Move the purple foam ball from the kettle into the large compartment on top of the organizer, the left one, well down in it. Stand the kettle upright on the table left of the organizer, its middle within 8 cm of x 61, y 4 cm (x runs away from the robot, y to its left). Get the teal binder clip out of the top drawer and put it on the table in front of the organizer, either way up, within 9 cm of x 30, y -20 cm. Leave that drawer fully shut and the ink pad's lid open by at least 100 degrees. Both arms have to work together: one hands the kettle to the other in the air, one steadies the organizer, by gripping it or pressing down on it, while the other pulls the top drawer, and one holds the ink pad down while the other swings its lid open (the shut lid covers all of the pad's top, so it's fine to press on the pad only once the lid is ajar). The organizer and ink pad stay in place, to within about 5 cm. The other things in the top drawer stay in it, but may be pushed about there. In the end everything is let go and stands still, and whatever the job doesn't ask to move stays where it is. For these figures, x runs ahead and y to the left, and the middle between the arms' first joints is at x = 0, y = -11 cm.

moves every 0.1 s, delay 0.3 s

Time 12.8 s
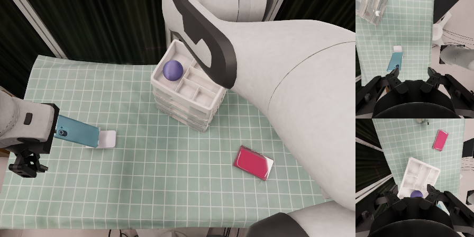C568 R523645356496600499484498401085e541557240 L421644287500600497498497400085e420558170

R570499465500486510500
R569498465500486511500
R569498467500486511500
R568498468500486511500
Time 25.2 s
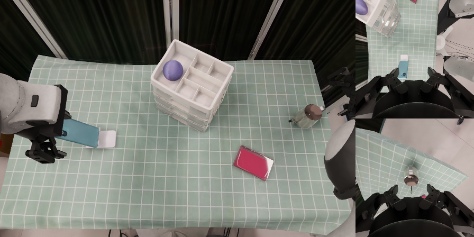C568 R626685338470594486537498407085e576578261 L432640294513599502503502400085e418556174

R500500502
R498498502
R498498501
R498498501
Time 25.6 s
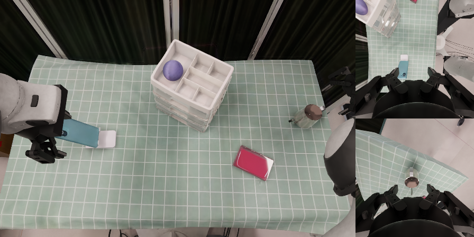C568 R628686339469594486538498408085e577580262 L432640294513599502503502400085e418556174

R498499499
R499499499
hold
hold
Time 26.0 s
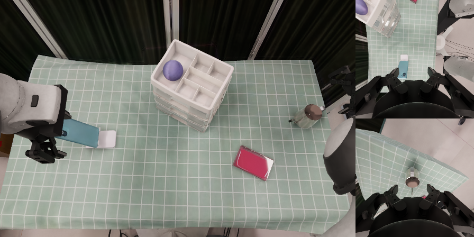C568 R628686340468594486538499408085e578581262 L432640294513599502503502400085e418556174

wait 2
R505506500500500499466
R510513502501501499466
R519524506501501499470
R527534510501501499479
R525539512501501499489
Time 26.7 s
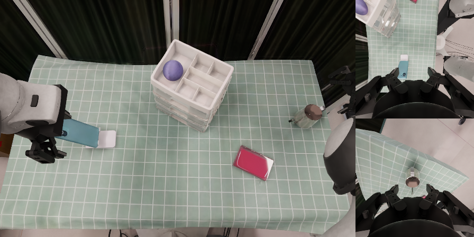C568 R628686340468594486538499408076e578581263 L432639294513599502503502400085e418556174

R519540512
R509538510
R502534509
R499527508502500497500
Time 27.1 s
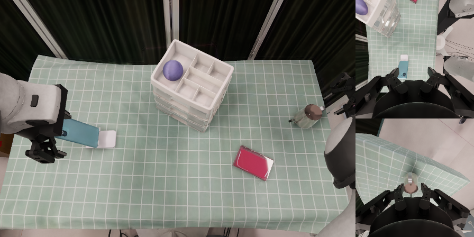C568 R632692339467593486537499407051e581585264 L432639294513599502503502400085e418556174

R499522507502500497500
R500515506502500497500
R501510505502501497500
R502506505502501497460
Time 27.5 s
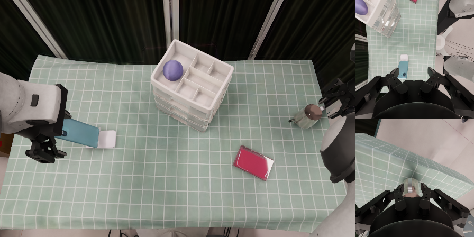C568 R632703340466593485537498407051e583591267 L432640294513599502503502400085e418556174

R502504504502501497460
R502504504502500498460
R502504504502500498463
R501504503501500498472
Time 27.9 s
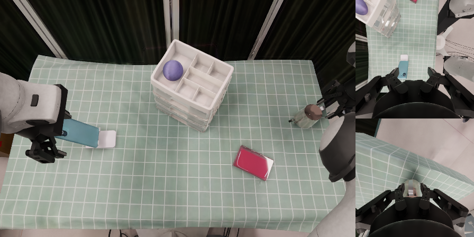C568 R632705340466593485537499407042e583592268 L432640294513599502503502400085e418556174

R500503501501500499482
R499503500501500499487
R499503500501500499487
R499503500500500499487
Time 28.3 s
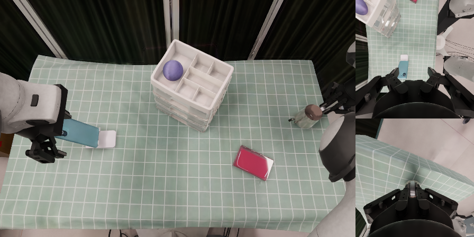C568 R633705341467594486537499407012e583592268 L432640294513599502503502400085e418556174

R499503501
R499503501
R499503501
R499503501
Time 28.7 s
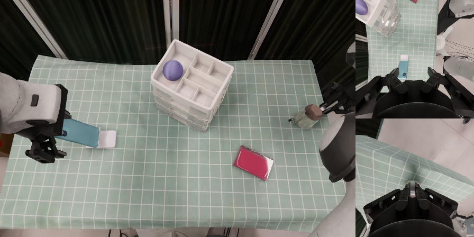C568 R633705341468594487537499407012e583592268 L432640294513599502503502400085e418556174

R499503501
R499503501
R499503500
R499503501
R499503500
R499503501
R499503501
R499503500
R499503500
R499503500
R499503500
R499503500
R499503500
R499495500
R499488501
R495471500
R491454499
R482432498
R474415494
R466405490497501501490 L506498505500499498500
R463402486496501501490 L512496510500498496500
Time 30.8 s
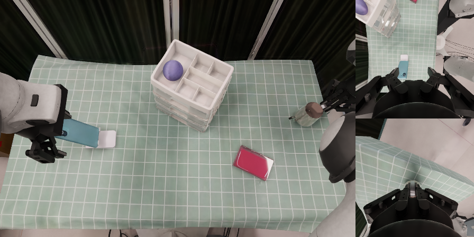C568 R632701343469594488537501407012e582590267 L432640294513599502503502400085e418556174

R463403483495501500490 L526492522501496492500
R463406481494501500490 L540489533501494487500
R464409481494501500490 L550487542502492484500
R464412481494501500490 L554487548501490483500
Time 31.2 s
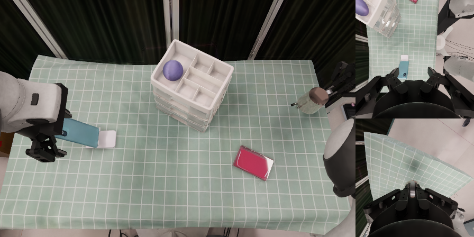C568 R624678346468594491538504407012e576578261 L433639295514599503503502400085e417556175

R459422482494502500490 L555488550501489483500
R454430482494502500490 L555487551501489483500
R444446483494502499490 L554487551501489482500
R436459482494503499490 L554486550501489482500
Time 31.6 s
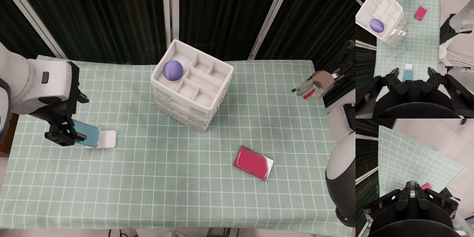C568 R614653345468594491538504408012e569568253 L446634304527596506507504400085e417553183

R425474481494503499490 L553485550500489482500
R419485480494503499490 L553485550500489483500
R417491481495504498490 L550485549501489484500
R417494483497504498490 L548486547501490484500
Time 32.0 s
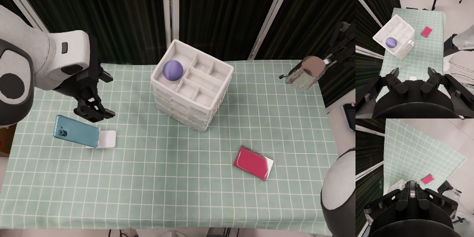C568 R597638346467594491537504407012e563562247 L462630317542590510515503401085e417550195

R418494484497505498490 L538489538500491487500
R418494485498505498490 L528492530500492490500
R418493486498505499490 L516494521500494493500
R418492488499505499490 L509495514500495495500
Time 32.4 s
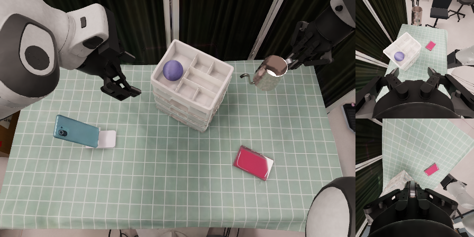C568 R571638345467594488536501407012e555557240 L476626329554583514522502402085e419549205

R419492489499505499490 L506496510500495497500
R419492490499506499490 L504496508500495497500
R420493490499506500490 L504496507500496497500
R421493491499505500490 L504497506500496497500
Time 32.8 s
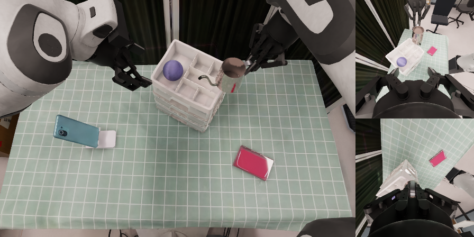C568 R544639344468594489535500406012e549554235 L480626333558580514524500403085e421549210

R431493492499505500490 L503498505500496498500
R441492494498505499490 L502499504500497499500
R459492495498504499490 L502499502
R473491496499504500490
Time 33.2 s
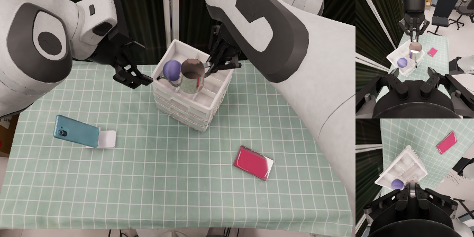C568 R518639343467594490532501405012e544553232 L481625334559579516526500403085e421549210

R488492498499503500490
R497492499499503500490
R501492498498503500490
R501492498498503500490
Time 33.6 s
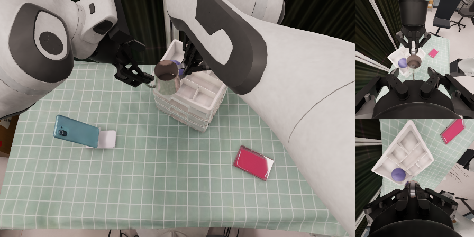C568 R504639342468594490531501405012e542553232 L481624335559579517528499404085e421549211

R501492498498503500490
R501492498498502500490
R501492498
R501492498
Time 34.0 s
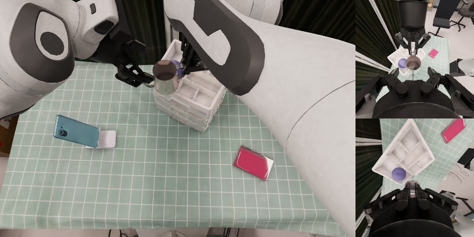C568 R503639342468594490530501405012e542553232 L481624335559579517528499404085e421549211

R501493498
R501495497
R501497498
hold
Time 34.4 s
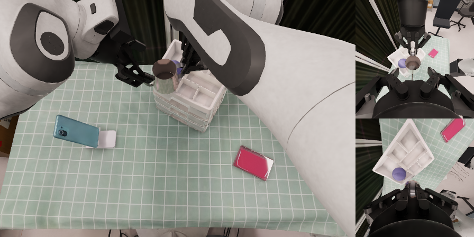C568 R503639342467594491529501404012e542553232 L481624335559579517528499404085e421549211

hold
hold
hold
hold
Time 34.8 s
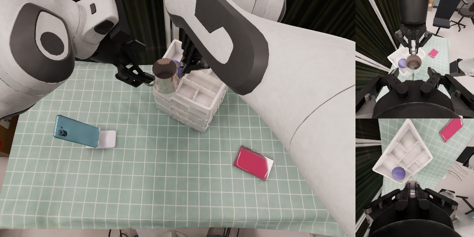C568 R504637341467594490529499404012e542553231 L481624335559579517528499404085e421549211

L505506500
L510512501
L517521503
L523529504
L524533505
L523533504
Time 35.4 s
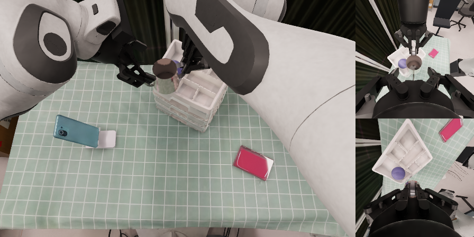C568 R504637341467594489529499404012e542553231 L483625335559579517528500404085e422549212

L518527503
L514521503
L508512502
L504506501502502500500
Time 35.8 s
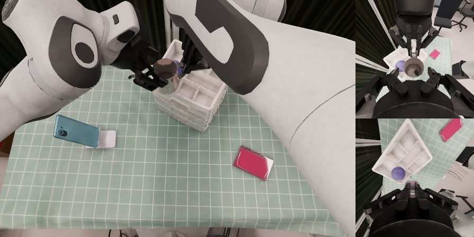C568 R504637341467594489529499404012e542553231 L489634337559579517530498404085e424550217

L502502500503502499460
L502501500503502499460
L502501499502503500460
L502502499502503500460
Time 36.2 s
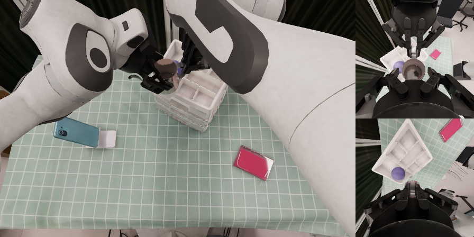C568 R504637341467594489529499404012e542553232 L492638338558580516530498405083e425550219

L501502499502502500460
L501502499502502500460
L501502498501502500460
L500502498
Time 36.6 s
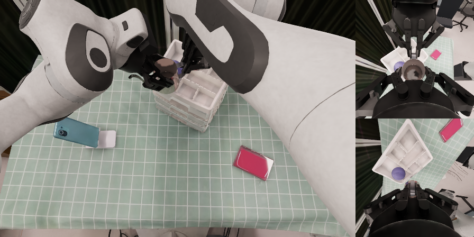C568 R504637342467594489528499404012e542553232 L492637338559579517530499405065e425550220

L500501498
L500501498
L500501498
L500501497
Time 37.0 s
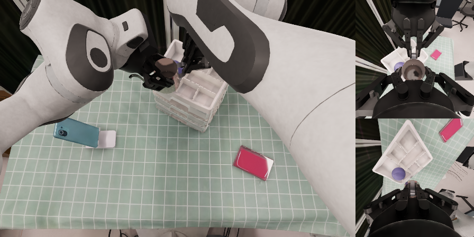C568 R504637342467594489528499404013e542553232 L492638338559579517529499404065e425550220

L500501497
L500501497
L501501497
L501501498
L501501498
L501501498
L501501498
L501501498
L501501498
L501500498
L501500498
L501500498
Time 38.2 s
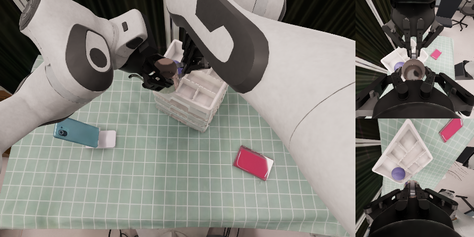C568 R504638342467594489529499404013e542553232 L492638338559579517528500404065e425550220

R500499500500500500526 L501500498
R500499500500500500526 L501500498
R500499500500500500526 L501500498
R501500500500501500516 L499498501
R503500501500502500507 L496495505
R505502500 L494493507500497499490
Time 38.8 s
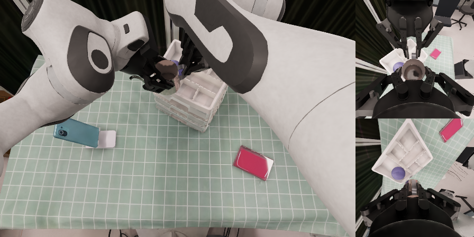C568 R503637341467594489529499404027e542553232 L493639337559579516526500403065e425550220

R505502500 L495493507500497499490
R505502500 L495493507500497499490
R504502500 L497493506
R503502500 L499495504
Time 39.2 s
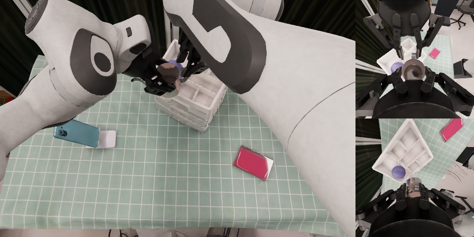C568 R503637341467594489530499405038e542553232 L493640336559579515526500403065e425550220

R501502499 L501497502
R500502499
R499502499
R499502499
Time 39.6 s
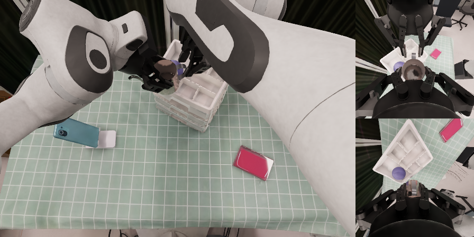C568 R504637342467594489529499404038e542553232 L492638337559579517527500404065e425550219

R502495500
R504487501
R507476502501499499500
R510466502502498498500
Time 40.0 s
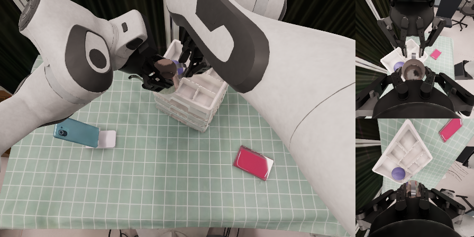C568 R504637342467594489528499404038e542553232 L492638338559579517528500404065e425550219

R507470496504492494492 L495501503
R504478491507488489492 L488501506
R497495483511481482495 L469501514
R490509476514475478500 L451501522
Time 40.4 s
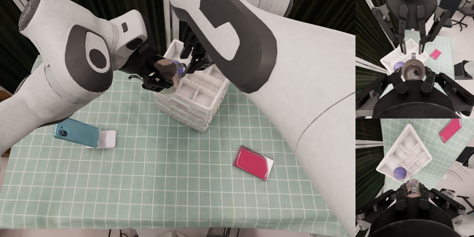C568 R505632342467594491528501404037e542553230 L492638338559579517528500404065e425550219

R485519473518472476500 L434501530
R484523471520471475500 L425502535
R487523470520470474500 L426508536502503502490
R489522470520470474500 L429513535501503503490
